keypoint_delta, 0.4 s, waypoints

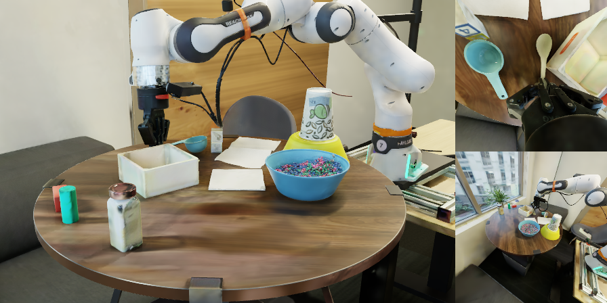R -176 407 1162, 4 98 -18, -29 -16 -94, 9. Camera 431, 0 32 95, 100 0 0

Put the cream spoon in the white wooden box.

R501487502502499494507502511
